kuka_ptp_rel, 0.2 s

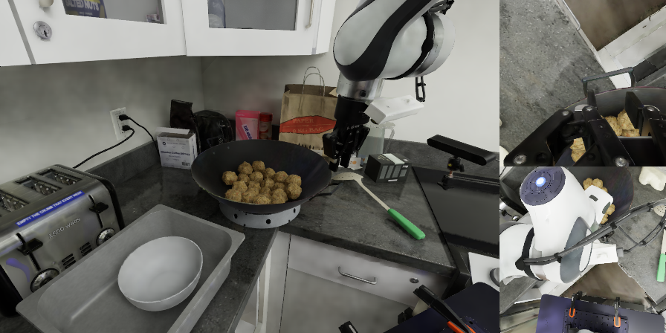R joints -1 -15 -9 -150 -3 140 -15, 427 -71 227, 6 -1 -100, -11 99 -1, 36. Camera 47 362 492, 80 -39 -46, -44 -90 1

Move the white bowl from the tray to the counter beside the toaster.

PTP_REL {A1 2.31, A2 0.72, A3 1.51, A4 -0.05, A5 0.36, A6 1.75, A7 -1.53}
